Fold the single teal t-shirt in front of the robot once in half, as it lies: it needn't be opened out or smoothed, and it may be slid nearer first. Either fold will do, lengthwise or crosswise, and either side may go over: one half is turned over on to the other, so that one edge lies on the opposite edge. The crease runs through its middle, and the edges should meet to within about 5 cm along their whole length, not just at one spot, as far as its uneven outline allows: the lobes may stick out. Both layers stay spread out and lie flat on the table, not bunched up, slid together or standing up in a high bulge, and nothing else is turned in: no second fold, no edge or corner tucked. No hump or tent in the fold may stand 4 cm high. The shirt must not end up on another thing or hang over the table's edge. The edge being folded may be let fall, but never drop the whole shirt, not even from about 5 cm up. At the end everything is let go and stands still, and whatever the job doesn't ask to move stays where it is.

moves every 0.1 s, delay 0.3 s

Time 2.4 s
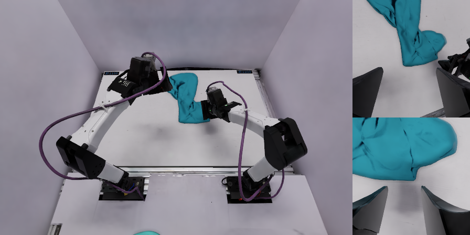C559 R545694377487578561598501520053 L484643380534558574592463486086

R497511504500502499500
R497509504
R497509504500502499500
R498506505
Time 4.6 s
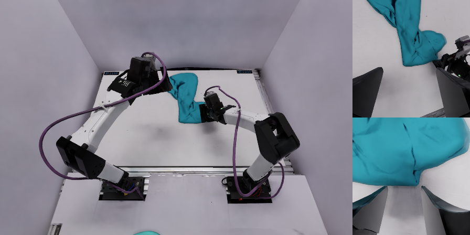C559 R544704377489580559598500519053 L484643380534558574592463486086

R498506503
R498505503
R498505502
R499505502
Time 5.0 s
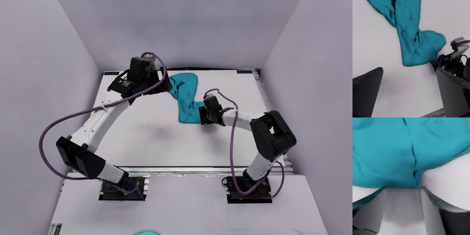C559 R544709377489580558598500519053 L484643380534558574592463486086

R499504502
R499505500
R500505499
R501505498499499499491
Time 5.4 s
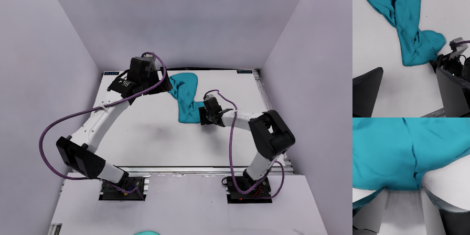C559 R544710377488580559598500519053 L484643380534558574592463486086

R501506497499499499491
R501506496498499499488
R502507495498499499494
R501507495498499499491
